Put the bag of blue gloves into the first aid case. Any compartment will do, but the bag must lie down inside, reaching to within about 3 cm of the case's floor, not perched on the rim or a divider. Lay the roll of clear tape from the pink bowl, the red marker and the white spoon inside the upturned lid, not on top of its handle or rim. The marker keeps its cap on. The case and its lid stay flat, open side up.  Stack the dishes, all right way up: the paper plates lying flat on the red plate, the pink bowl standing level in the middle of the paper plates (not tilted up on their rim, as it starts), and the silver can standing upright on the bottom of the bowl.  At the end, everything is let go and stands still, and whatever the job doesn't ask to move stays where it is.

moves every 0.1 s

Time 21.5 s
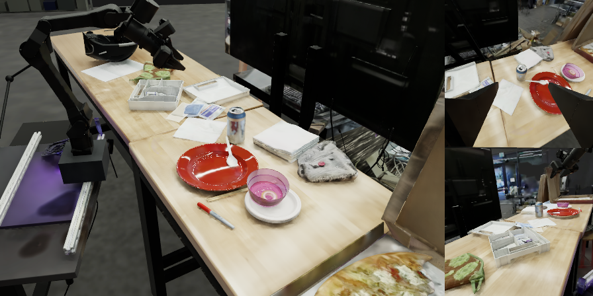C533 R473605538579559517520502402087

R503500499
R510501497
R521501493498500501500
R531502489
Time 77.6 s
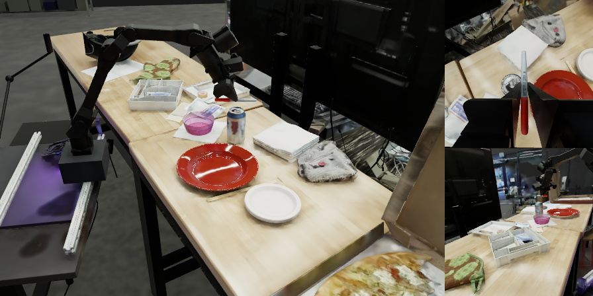C533 R515634538555583506505504400008

R495494516500496500492
R499499502
R500500498
hold
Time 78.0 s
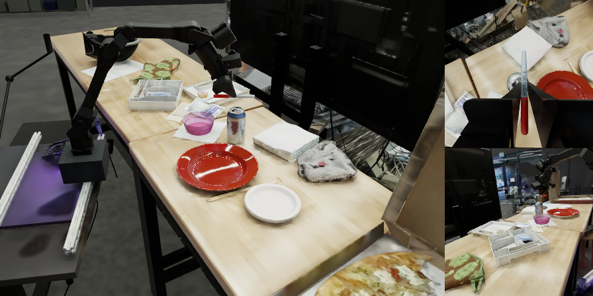C533 R515633540555583507506504400008

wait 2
R503504511500498500492
R509514542500491500492
R513528583500482499492
R509540619500475499492
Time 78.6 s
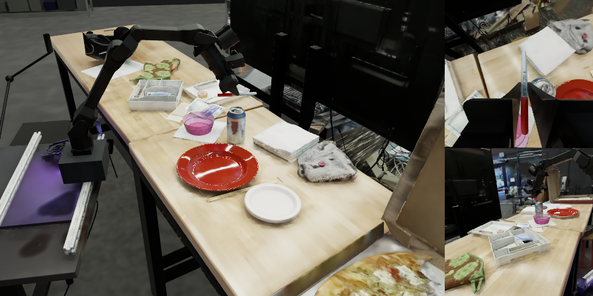C533 R518640563554583515523503403008

R495548640500471499492
R477552644500471500492
R463551633500473500492
R460543605501478499492
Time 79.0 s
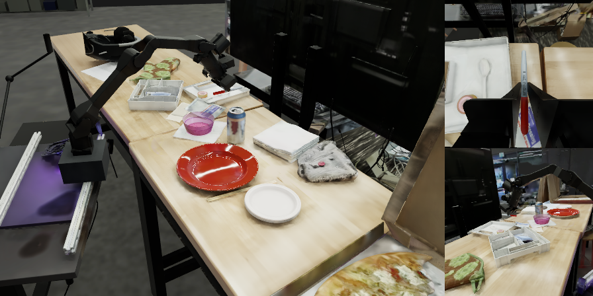C533 R508661617544583535558504419008

R471526564501486499492
R489510524500495500492
R500501503
hold
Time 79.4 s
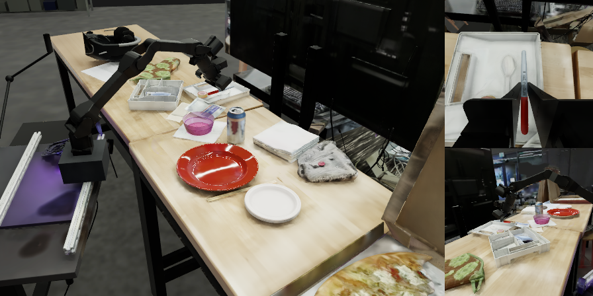C533 R503666628541583539565504424008

hold
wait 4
R500506500
R501512500
R500516500
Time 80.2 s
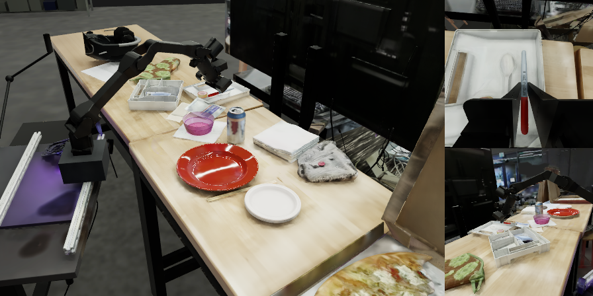C533 R503669628541583539565504424008

R500512499
R500510500
R500510501
R500510500
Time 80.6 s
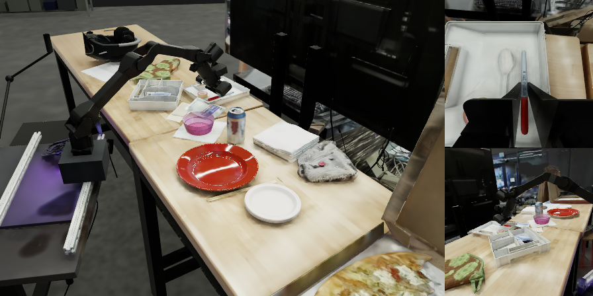C533 R503673628541583539565504424008

R500507500
R500503500
R500501500500500499514
R500501500500500500513
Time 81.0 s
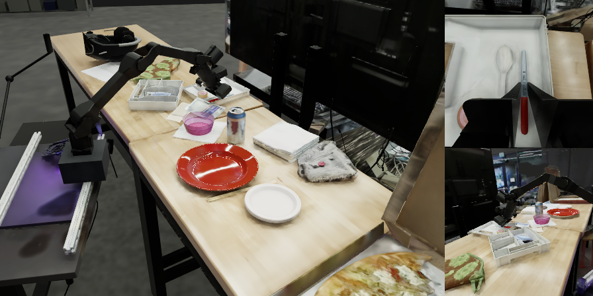C533 R503675628541583539564504424016

R501499500500500500512
hold
hold
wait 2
R499496499
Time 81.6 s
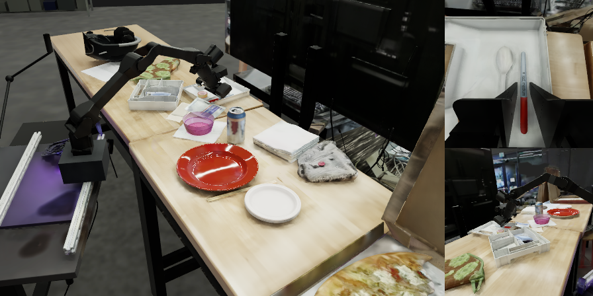C533 R503675628541583538564504424020

R498492499
R498487498
R498485498
R497484498
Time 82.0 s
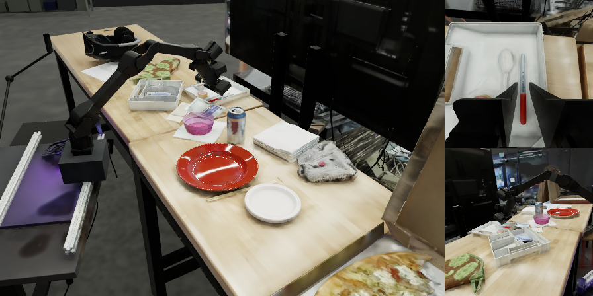C533 R502670627541583538564504424020

R498485498
R498488499501500500524
R499490500501500500524
R500493499500500499512
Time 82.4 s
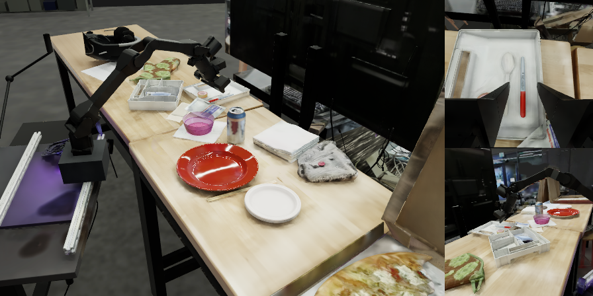C533 R501666627541582539565504424046

R501497500
hold
hold
hold
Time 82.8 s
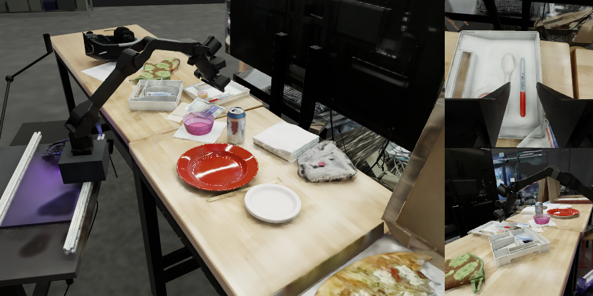C533 R502665627541582539565504424045

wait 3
R508492485501505501500
R527470444505518503500
R543446394509534505500
R542430358512544505500
